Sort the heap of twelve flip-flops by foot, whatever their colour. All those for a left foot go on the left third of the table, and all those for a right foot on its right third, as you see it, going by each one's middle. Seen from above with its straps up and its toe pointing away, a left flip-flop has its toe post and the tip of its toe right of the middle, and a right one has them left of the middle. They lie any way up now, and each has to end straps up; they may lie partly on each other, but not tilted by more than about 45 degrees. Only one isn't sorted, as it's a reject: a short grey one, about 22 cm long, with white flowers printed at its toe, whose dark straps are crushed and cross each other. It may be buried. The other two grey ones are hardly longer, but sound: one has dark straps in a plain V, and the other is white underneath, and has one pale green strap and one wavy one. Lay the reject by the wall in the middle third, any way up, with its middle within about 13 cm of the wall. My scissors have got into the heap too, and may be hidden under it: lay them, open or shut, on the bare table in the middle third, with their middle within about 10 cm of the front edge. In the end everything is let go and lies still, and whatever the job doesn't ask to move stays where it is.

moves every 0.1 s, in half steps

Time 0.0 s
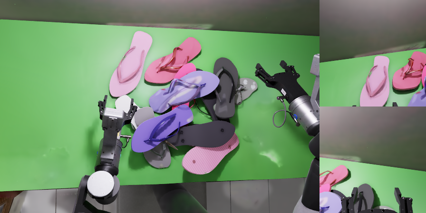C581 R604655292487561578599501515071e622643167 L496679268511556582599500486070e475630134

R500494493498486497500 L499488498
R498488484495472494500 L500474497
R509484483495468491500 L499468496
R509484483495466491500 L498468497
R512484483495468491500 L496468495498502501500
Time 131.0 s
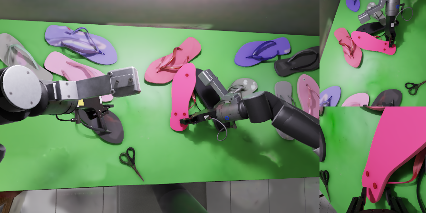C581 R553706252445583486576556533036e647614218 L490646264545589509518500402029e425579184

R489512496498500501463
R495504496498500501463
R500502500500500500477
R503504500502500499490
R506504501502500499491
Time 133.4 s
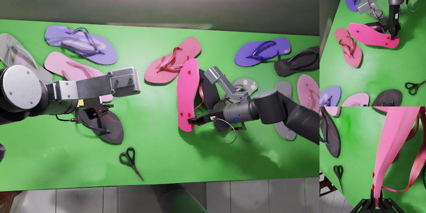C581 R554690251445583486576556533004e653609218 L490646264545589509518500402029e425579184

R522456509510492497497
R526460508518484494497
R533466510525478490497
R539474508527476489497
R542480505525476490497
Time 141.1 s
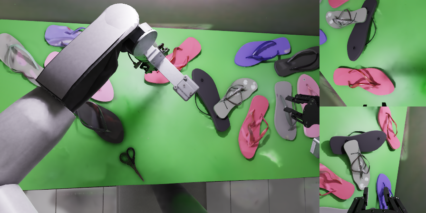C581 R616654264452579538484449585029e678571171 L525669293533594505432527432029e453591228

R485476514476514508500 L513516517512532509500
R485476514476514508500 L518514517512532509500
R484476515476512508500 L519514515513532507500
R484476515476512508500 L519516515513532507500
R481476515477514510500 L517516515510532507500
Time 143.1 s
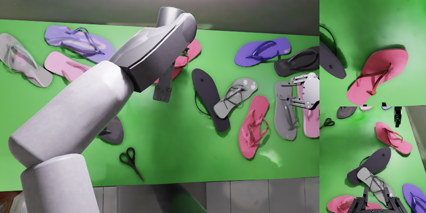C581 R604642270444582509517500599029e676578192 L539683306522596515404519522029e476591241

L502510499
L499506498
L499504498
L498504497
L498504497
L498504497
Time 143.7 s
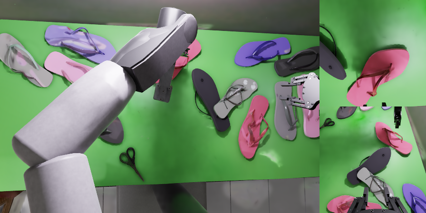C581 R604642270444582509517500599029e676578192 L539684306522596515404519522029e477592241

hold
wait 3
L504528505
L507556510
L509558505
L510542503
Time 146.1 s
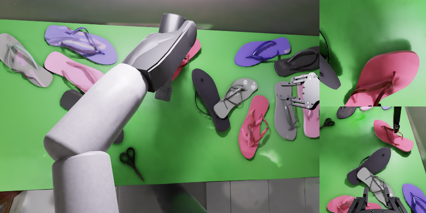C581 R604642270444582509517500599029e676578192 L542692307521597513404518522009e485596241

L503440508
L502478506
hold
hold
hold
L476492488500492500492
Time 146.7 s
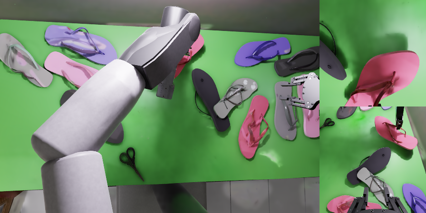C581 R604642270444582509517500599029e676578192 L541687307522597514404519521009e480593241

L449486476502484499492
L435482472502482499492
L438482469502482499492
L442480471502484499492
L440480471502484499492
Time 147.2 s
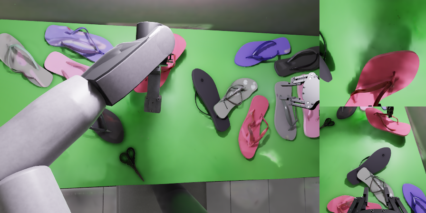C581 R604642270444582509517500599029e676578192 L525684300519596518402519506009e462591234

L438482472503482500492
L440484471503482500492
L440486471502482499492
L438490469502482499492
L436492469502482499492
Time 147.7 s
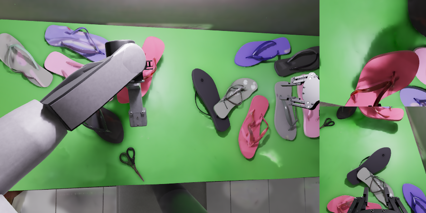C581 R604642270444582509517500599029e676578192 L509681292516596523402518490009e447588223

L437494468500482500492
L436496469500482500492e457502447
L438498469502482499492e460502445
L437500468503482500492
L437502468501482502492
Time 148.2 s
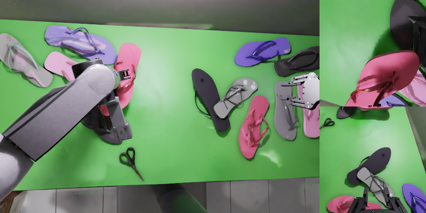C581 R604642270444582509517500599029e676578192 L493680284512596527405519474009e436587210

L436502469500482500492
L434502467502482499492
L436502469502482499492
L436502466501482502492
L436502466501482502492
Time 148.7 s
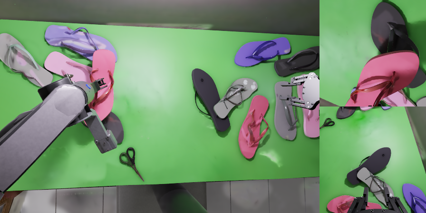C581 R604642270444582509517500599029e676578192 L477680277507595529411519459009e429583197

L436504466500482500492
L434504467500482500492
L436502466502482499492
L438502465502482499492
L435504464500480500492
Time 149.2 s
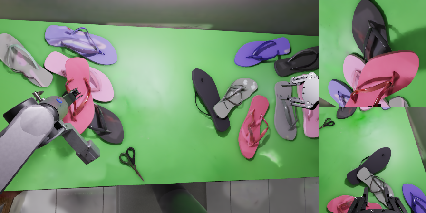C581 R604642270444582509517500599029e676578192 L460680269502595531419520445009e426578185

L436504466500480500492
L436504466501482502492
L436504466501482502492
L435504464500482500492
L435502464500482500492
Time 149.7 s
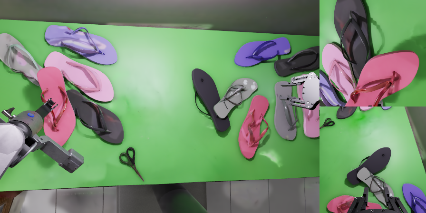C581 R604642270444582509517500599029e676578192 L444681260497595532428520433009e424574175

L433504466500480500492
L434508467502480499492
L433510466501482502492
L436520466501482502492
L441530470500482500492
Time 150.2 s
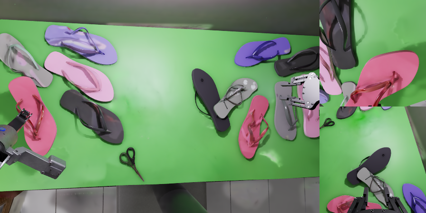C581 R604642270444582509517500599029e676578192 L428684253491594533440522423009e425571169

L458548475500480500492
L473562485500480500492
L494560489499488498492
L499546496
L500536497
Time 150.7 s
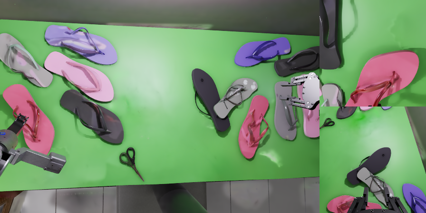C581 R604642270444582509517500599029e676578192 L423696250488594532450522416009e424574174

L500532497
L500518497498498501514
L502506499498498501514
L501502502500500500510
hold
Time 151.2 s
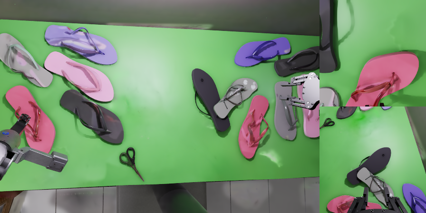C581 R604642270444582509517500599029e676578192 L423699250487594532450521416020e424575175

hold
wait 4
L505460486
L509420475
L503394488
L502392499e508444445
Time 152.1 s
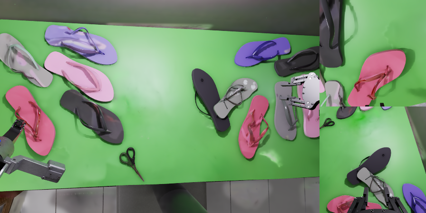C581 R604642270444582509517500599029e676578192 L425684246488594531451521416020e425569166

L499432506e506460475
L499480498
L500502493
hold
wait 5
R502528506505496496500 L526488508498496494500
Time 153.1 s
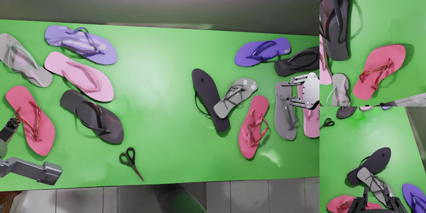C581 R604643271444582510516499599029e676578193 L425678246488594531451521415020e426565163

R505558514509492495500 L551476514494490489500
R506574508508490494500 L561466524496490488500
R506576508508492494500 L564466527497492487500
R503574508509492495500 L562466525497492487500
R505576506508490494500 L561466524497490487500
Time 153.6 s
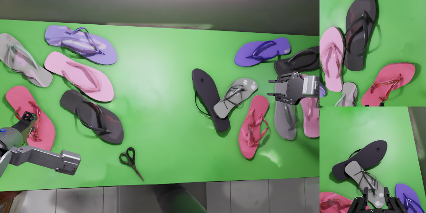C581 R606659276447584515508488599029e675581196 L440671249496597524463521410021e425567165

R505562504506490495500 L561466524496490488500
R503548500506492495500 L561466524496492488500
R503538500508492494500 L562464525499492488500
R500534500508490494500 L560462525499490488500
R501534502509490495500 L560462522496490488500
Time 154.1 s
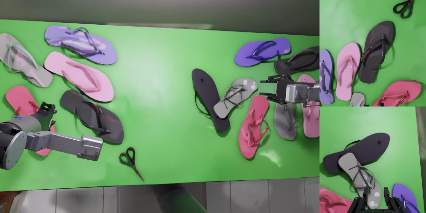C581 R606670277450585518499479598029e674584199 L455663254505598519474520405021e425570169

R503534500511492494500 L560462522496492488500
R503534498510492493500 L558464523497492487500
R499532498508490494500 L554468521497490487500
R497532500509490495500 L541474517496490488500
R500532500509492495500 L531480514495492486500
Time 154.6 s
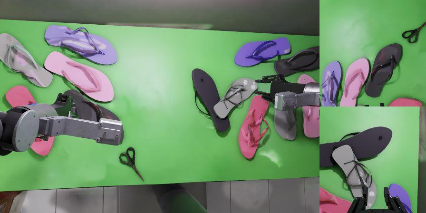C581 R607677279453585523490469595029e673586200 L468655257515598515485517403021e424573175

R502534499508492494500 L523484513496490488500
R500534500508490494500e494520502 L521484511496488488500
R498534501509490495500e494520502 L523484510496490488500
R497534500509492495500 L523486513496490488500
R497532500508490494500 L524486512495490486500
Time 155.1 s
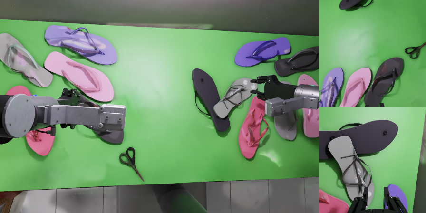C581 R607684281456585528480461590029e672589201 L475652259525596512497513401021e424574178

R494532499508490494500 L523486510496490488500
R496532501505494496500 L523486510494488489500
R496534498 L524486512494488489500
R499522498 L524486512496490488500
R499510496 L524486512495490486500
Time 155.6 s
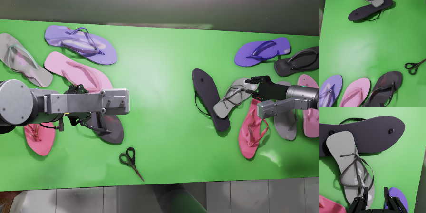C581 R606690282456585529477458588029e670592203 L481649260535593509508506401021e425576180

R500502497 L524488512496488488500
R500502497 L524490512496490488500
R500502497 L523492510496492488500
L520496510495492491500
L516498508498492494500
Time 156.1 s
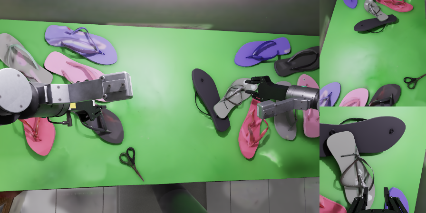C581 R606690281456585529476459588029e670592203 L487646262544590508517501401021e425577183

L509500505
L508500504
L512500506
L518500507499500498500
L515500506
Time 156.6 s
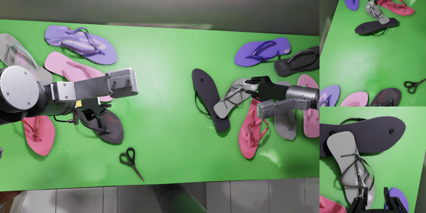C581 R606690281456585529476459588029e670592203 L490647263545589508518500402021e425577184

L508498507
L502498503
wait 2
L500500503
L500500503
L500500503
hold
R492528506
R483554513
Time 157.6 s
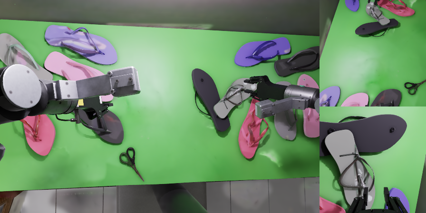C581 R605694282457585529476458588029e669593205 L490647264545589508518500402021e425578185

R479552511
R480538510501500502500
R486526511
R488524507
R488520507
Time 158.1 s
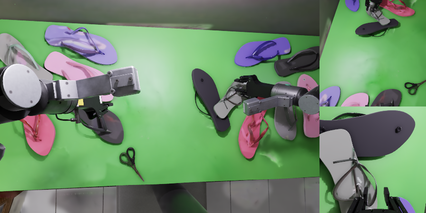C581 R602702285456585529476458588029e664599209 L490647264545589508518500402021e425578185

R488520507
R492512506500500500470
R497504502500500500470
R498500501500500500483
hold
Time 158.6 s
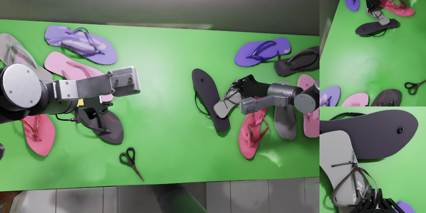C581 R600704285456585529476458588004e663600210 L490647264545589508518500402021e425578185

hold
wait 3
R500484503
R498470501
R500440503
R504416505
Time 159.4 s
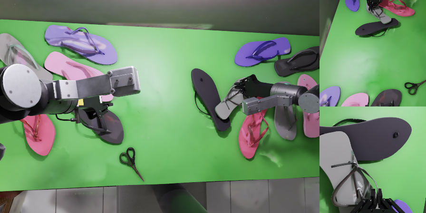C581 R600697284456586527476459588003e665598209 L490647264545589508518500402021e425578185

R503440508
R503476508
hold
hold
R489484521500508497498
R476470541500514493498
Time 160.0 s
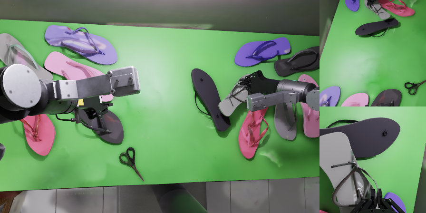C581 R600692287460587530479460589003e666595209 L490647264545589508518500402021e425578185

R457462556502512493498
R454466561502512493498
R455478563502514493498
R456484564502514493498
R455492563500514493498
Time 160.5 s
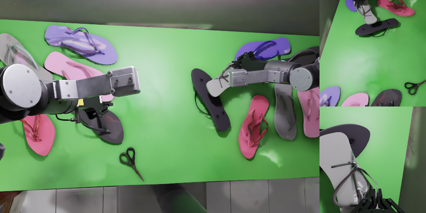C581 R591687302471589534488461591003e656598220 L490647264545589508518500402021e425578185

R456494564500514493498
R456496564501514494498
R455498563502514493498
R456504561501514492498
R456508561500514493498
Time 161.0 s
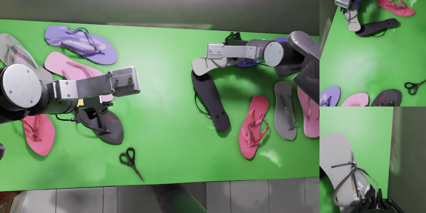C581 R581688318483591537498462592003e639601232 L490647264545589508518500402021e425578185

R461518558500516493498e410522534
R463528554501516492498e402524530
R467548533500516493498
R480562520498514491498
R492560506498510494498
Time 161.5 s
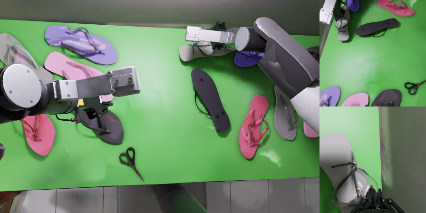C581 R575698328495592539508461592003e618606238 L490647264545589508518500402021e425578185

R496548498499506496498
R499538498
R499530498
R499516498500500500520
R499506498500500500520
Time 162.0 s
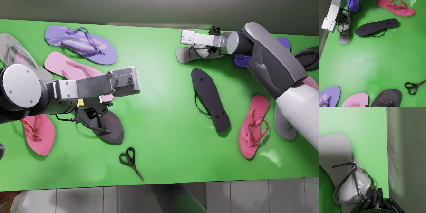C581 R575705328497592539509462592012e611609238 L490647264545589508518500402021e425578185

R498502501500500500514
hold
hold
hold
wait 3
R502460486
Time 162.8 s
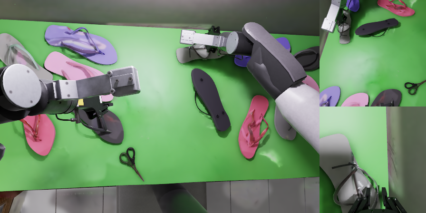C581 R574704327497592538509462592021e612608238 L490647264545589508518500402021e425578185

R504420472
R507396482
R505392494
R501432502
R501474504
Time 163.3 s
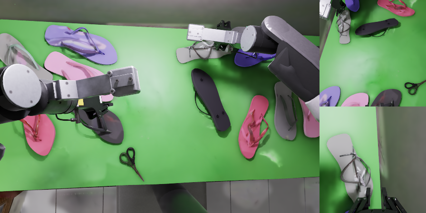C581 R574685324496592539509461592021e627601238 L490647264545589508518500402021e425578185

R504498499
hold
hold
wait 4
R511484479498500504500 L525514503497488490500
R522468460496500508500 L549528505495476481500
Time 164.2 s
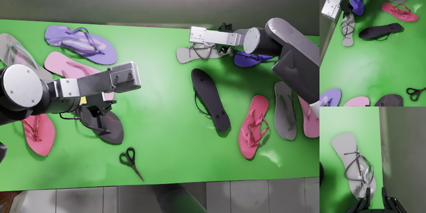C581 R576683320495593537509463593021e631601237 L494647266549587511525499403021e426579185

R531458456496500511500 L558542496491474479500
R531456456496500511500 L559544495490474480500
R530456457496500511500 L559544495490474480500
R530454457496500511500 L559544495489476479500
R530454457496500511500 L559546495490476477500
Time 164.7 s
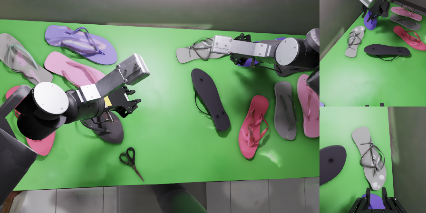C581 R583673307485594532512470594021e648597229 L509657267561576520547485413021e427583188

R528452458496498511500 L559546498491474479500
R529452460497498510500 L556548494490476480500
R529452460497500510500 L559546495490476477500
R528452458496500511500 L558546496490474477500
R528452461496500511500 L556548494490474477500
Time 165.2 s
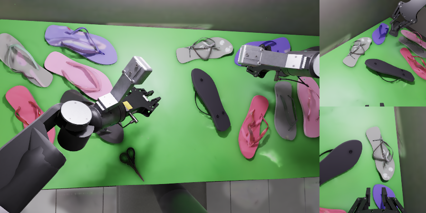C581 R590662295476593527514476596021e660592219 L523667269569565532562469428021e429592191

R528454464497500510500 L559548495490474477500e521558504
R526456465497500510500 L556550494490474480500e524564502
R519466473496500511500 L556544497490474477500
R517474482496500511500 L554542498492474476500
R513478485495500509500 L542534498491474479500
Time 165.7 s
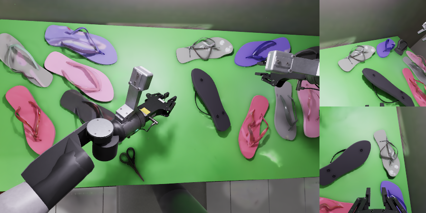C581 R595653287467592522516482597021e667587211 L537678270571553545570451447021e435606192

R512480483495500509500 L532526496490474477500
R511480484497498510500 L524522499490474477500
R513482485497498510500 L522522499491474479500
R512484483495500509500 L523518500491472479500
R512484483495500509500 L524520499491472479500
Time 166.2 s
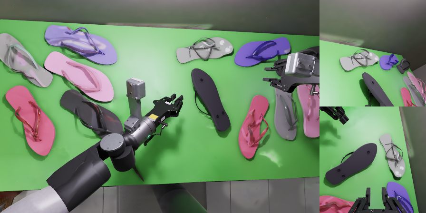C581 R597648283459589518516488598021e671585205 L543682271568543560569434469021e441616189

R512482483496500511500 L524518499493474478500
R514482482496500511500 L523520500492474476500
R514484482495500509500 L521520501490472477500
R514484482495500509500 L523518500491472479500e542548470
R515486483496500511500 L522518503491472479500e547548469
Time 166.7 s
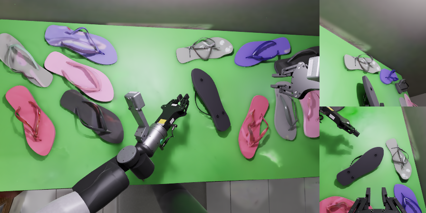C581 R599644277450586513516495599021e673583199 L549686272559535573559420490021e451627184

R517488482495500509500 L521520504493472478500
R518492481495500509500 L521520504493472478500
R517492482496500511500 L522520503490472477500
R518498481496502505500 L519516505491476479500
R516500485 L518512507495480484500
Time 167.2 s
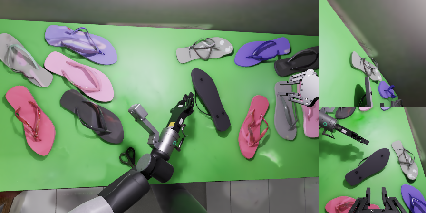C581 R603642272444582509516500599021e675581194 L554691274546530583543410508021e463636179

R509500485 L512510506496482488500
R505500494 L507506502497490492500
L504506502499496496500
L506508505
L509510505499496498500
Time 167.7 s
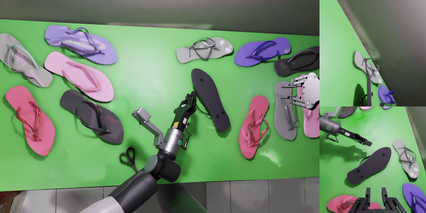C581 R604642270444582509516500599021e676580192 L556693275542529586538408512021e469639178

L509508505
L505502504
hold
hold
hold
L507514522
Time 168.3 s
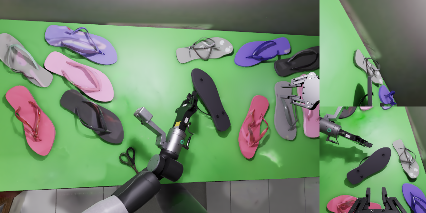C581 R604642270444582509516500599021e676580192 L558694276542529586538408513021e471640179

L516530543
L515524546
L512514536
L511508527
L510506523
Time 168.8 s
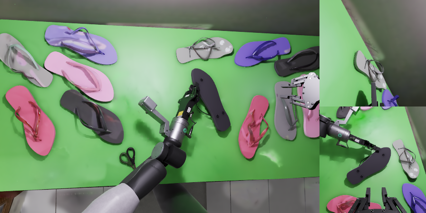C581 R604642270444582509516500599021e676580192 L561699284541529586538408513021e478642184

L508504524
L510506523
L505502514499500498479
L501500504499500498479
L498500501500500500490
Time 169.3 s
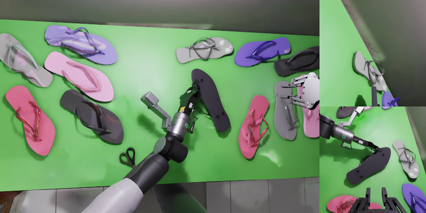C581 R604642270444582509516500599021e676580192 L563700287542530586537408514004e481642186

hold
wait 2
L498494501
L498490501
L498482501
L500476500
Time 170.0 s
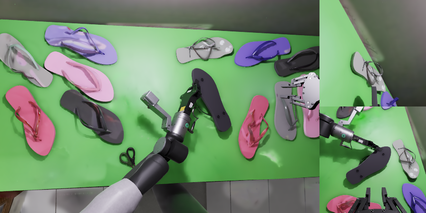C581 R604642270444582509516500599021e676580192 L563698287542530586537408514004e480642186

L500448500
L500422500
L503444500e486498488
L504480499e500502487
L499504496
